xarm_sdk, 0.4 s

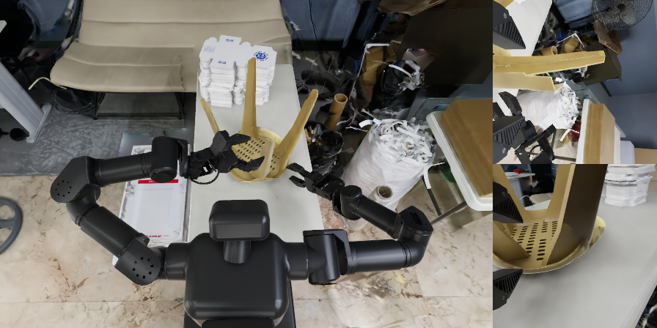R 479 -245 94, 64 56 -52, -43 -30 -85, 60. L 388 -67 422, 53 -74 -41, -84 -52 -13, 85. Camera -190 -10 1261, 52 -2 -85, -2 -100 1
right.set_servo_cartesian([479.1, -245.2, 93.9, -121.4, 2.5, -50.2])
right.set_gripper_position(473)
left.set_servo_cartesian([388.2, -67.5, 422.0, -161.6, -64.7, -74.7])
left.set_gripper_position(670)

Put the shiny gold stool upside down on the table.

right.set_servo_cartesian([474.8, -242.6, 91.0, -121.9, 3.0, -49.8])
right.set_gripper_position(476)
left.set_servo_cartesian([386.2, -66.5, 413.9, -163.2, -63.9, -73.6])
left.set_gripper_position(669)
